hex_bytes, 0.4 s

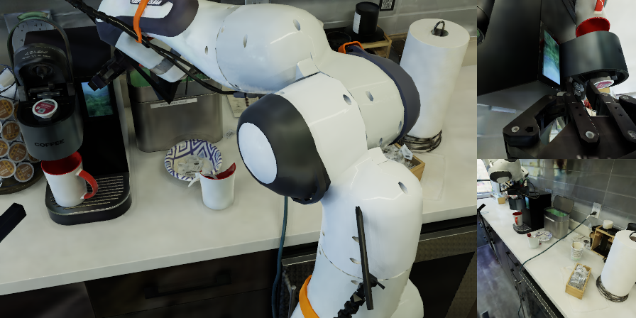R -289 626 948, -69 68 25, -35 -1 -94, 26. Camera 974, 0 66 75, 100 0 0

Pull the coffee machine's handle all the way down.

5765DF8236FB5867F7E46
